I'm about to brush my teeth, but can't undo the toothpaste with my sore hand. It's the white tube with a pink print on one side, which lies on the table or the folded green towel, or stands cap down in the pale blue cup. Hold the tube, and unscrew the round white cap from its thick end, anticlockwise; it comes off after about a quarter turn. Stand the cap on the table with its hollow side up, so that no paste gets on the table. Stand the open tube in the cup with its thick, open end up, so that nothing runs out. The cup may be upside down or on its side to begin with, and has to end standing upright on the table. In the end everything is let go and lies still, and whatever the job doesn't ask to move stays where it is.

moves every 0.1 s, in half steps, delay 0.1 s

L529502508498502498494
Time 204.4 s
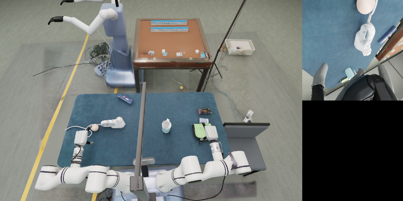C556 R591782373450576541501453588104e609709296 L387777365553571546488452587100e371708286

L558504515495506495494
L574506518494508491500
L572504520494508491494
L574506520494508489494
L574504520494508489500
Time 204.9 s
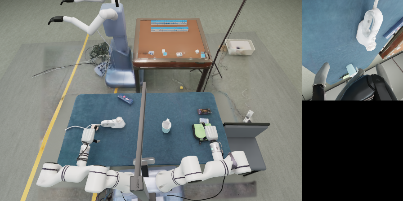C556 R591782373450576541501453588104e609709296 L401779368559570540491457590092e372709290

L574506518494508489493
L574504518492510488493
L574504518492510488500
L572504520492510490494
L574506518492510488494
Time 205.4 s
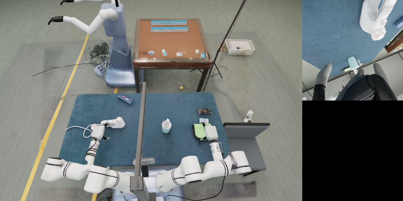C556 R591782373450576541501453588104e609709296 L419780373567567531494463593083e373711297

L574504518492510488500
L574504518490510488494
L576504519490512488493
L574504516492512488500
L574504516492512488494
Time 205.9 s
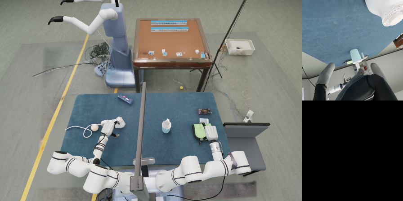C556 R591782373450576541501453588104e609709296 L437782377576562519499471596073e377714306

L574504518490512486494
L574504518490512486500
L570506517492512490494
L572506518492512488493
L572506518490510488500
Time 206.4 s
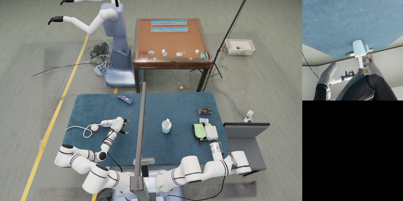C556 R591782373450576541501453588104e609709296 L455783381584554507506479598063e382716315

L572506518490510490494
L574504518492512488494
L572504518492512488500
L572506518492510490500
L574506518492510490500
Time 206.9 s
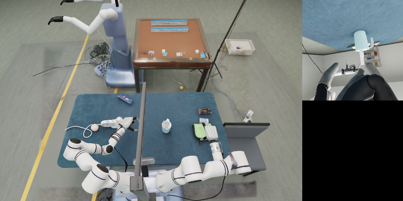C556 R591782373450576541501453588104e609709296 L472785386589545495513487598055e389719324

L574506516492512488500
L572506518492512490500
L572506518494510491500
L572506518494510491500
L572508516492510490500
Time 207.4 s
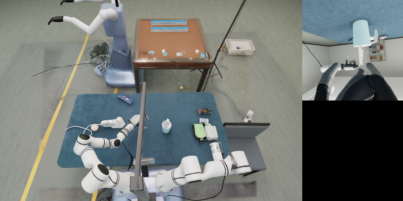C556 R591782373450576541501453588104e609709296 L490786391592536484520492598055e399723332

L572506516493508493500
L567506513495508493500
L546504507497506495500
L535504507498504498500
L535502509496502497500
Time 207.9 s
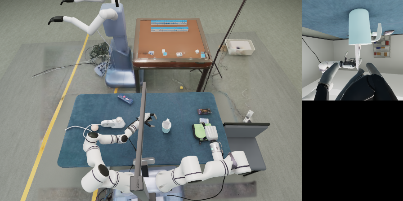C556 R591782373450576541501453588104e609709296 L505787394593529477525496597055e409726336

L533502508496504497500
L528502505
L521502506500502498500
L520500504
L518502503500502500500
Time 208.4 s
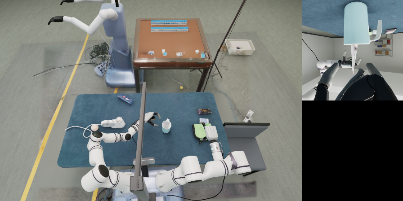C556 R591782373450576541501453588104e609709296 L511788396593526475527497596055e415728338

L518502503498502500500
L516500503
L514500503498502498500
L510500502
hold
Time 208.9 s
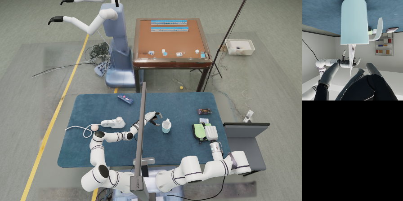C556 R591782373450576541501453588104e609709296 L515788396593525473528498596055e418729338

hold
hold
L520504494
L534508490
L539508487
L522506494
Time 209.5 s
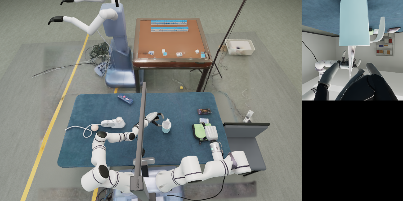C556 R591782373450576541501453588104e609709296 L519789395593525473529498596055e421730339

L517504495
L517504497
L520504494
L515504497
L513504498
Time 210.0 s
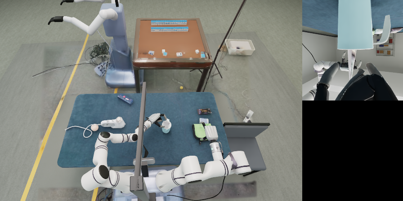C556 R591782373450576541501453588104e609709296 L524791394593525472529498596055e425731339

L513504496
L515502497
L511502498
L504500501502500500460
L500500502502500500460
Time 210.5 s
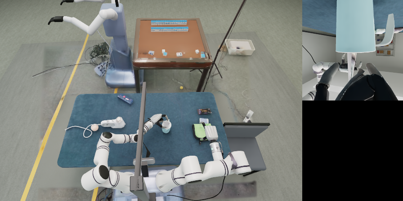C556 R591782373450576541501453588104e609709296 L527791393593525472529498596041e428732339

L500500502502500500475
L500500500500498500489
hold
hold
hold
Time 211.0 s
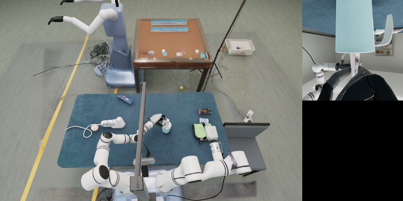C556 R591782373450576541501453588104e609709296 L527791393593525473528498596006e428732339

hold
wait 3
R472496509500498512460 L500488500
R444490518499496526460 L500476500
R446490518499494524485 L499476504
R450492517499494526500 L499466506
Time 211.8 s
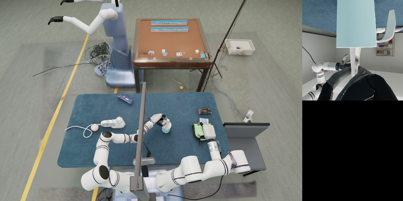C556 R585781375441570540505453588062e609710298 L527789392593525473529498596005e427730340

R441492519498494532500 L499452504
R435490520499492536500 L499438504
R439490519499492538500 L497436504
R446492518498492534500 L493436503505500493498
R445492520498494534500 L491436502509500485498
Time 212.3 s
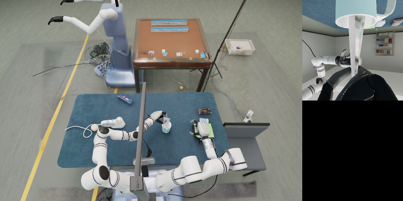C556 R571778379420548535514458590062e607713301 L527776392593525473529497596005e424722342

R443492520499494536500 L484446499510500480498
R444492518499492536500 L480452496512500478498
R444492518500492535500 L473462493512500478498
R441492519500492535500 L469464490513500476498
R437492521499492536500 L464468487512500478498
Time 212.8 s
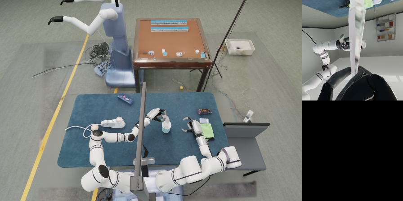C556 R556776384406519529521465591062e604720306 L524763391596509473528482594005e415726339

R441492519500494533500 L464470487510498481498
R459494513500496520500 L473480493506498489498
R466496510500498512500 L488492498
R468496510500498510500 L496500499
R468496510498498508500
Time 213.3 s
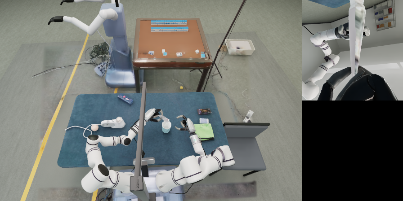C556 R545774387403499525524471592062e600727309 L518757388596500474525473593005e409731334

R476496508499498506500
R480496506501498506500
R483498505501500506500
R485498505
R485496505499500504500
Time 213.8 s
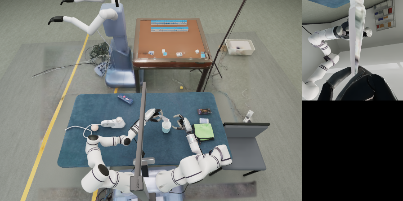C556 R540774389403494524525472593062e599730311 L518757388597500474525473593005e409731334

R483496505
R487498504499498504500
R493498503
hold
hold
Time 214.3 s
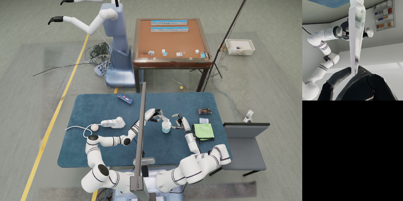C556 R537773389403492524525473593062e597731312 L518757388597500474525473593005e409731334

hold
R475494503503508507500
R456490506504514511500
R452488505503514515500
R479492504502508509500
R483494505
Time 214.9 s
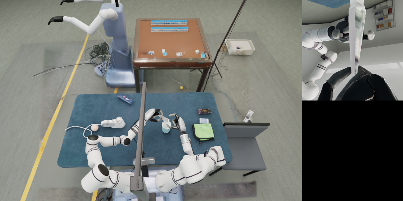C556 R530772390406486531533472590062e593738312 L518757388597500474525473593005e409731334

R480494508
R476494508
R481496504
R485496505
R487496506
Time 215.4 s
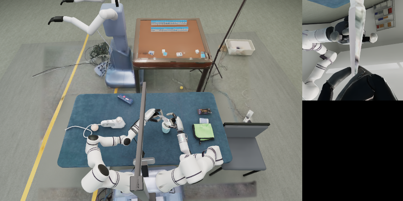C556 R525771392406486531534472590062e591740313 L518757388597500474525473593005e409731334

R487498506
R485498503
R489498502
R496498501500500502460
R498500502500502500460
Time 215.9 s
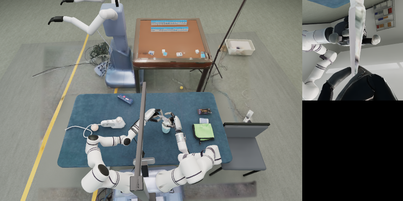C556 R523771393406485531534472590049e590741314 L518757388597500474525473593005e409731334

R500500500500500500474
R500500500500500502489
R504500503500502500495
R504500501500502500495
R504500501500502500495
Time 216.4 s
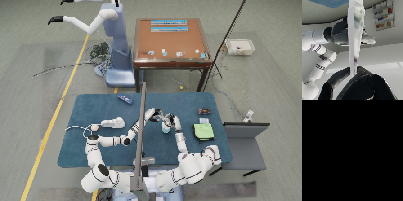C556 R522771393406485531534472590014e589741314 L518757389597499474525473593005e409731334

R504500501
R504500501
R504500501
R504500501
R504500501
R504500501
R504500501
R504500501
R504500501 L500502500500500500540
L500502500500500500540
L500502500500500500531
R496498499 L500502502500500500515
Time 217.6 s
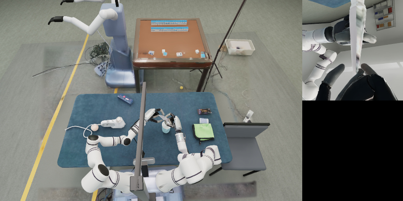C556 R523771393406485532535473590014e589741314 L518757388597499474525473593035e409731334

R496498499 L500500502500500500508
hold
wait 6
R492474500506500503490 L470496507500500500505
R483450503509500508490 L442494515502498500505
R479438502513498509490 L428496523
